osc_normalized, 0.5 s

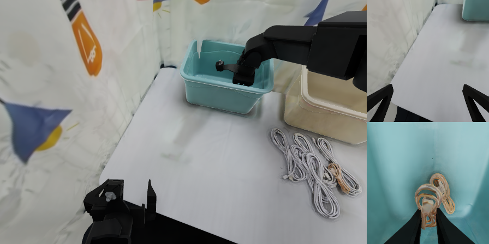R 664 -196 62, 2 1 -100, 97 -26 2, 19. L 289 162 120, 85 7 -53, 1 -99 -12, 99. Base. Camera 218 24 557, 50 0 -86, 0 -100 0

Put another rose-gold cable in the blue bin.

[0.003, 0.002, -0.034, 0.002, -0.004, -0.001, 0.25, 0.000, 0.000, 0.000, 0.000, 0.000, 0.000, -0.98, 0.000, 0.000, 0.000]
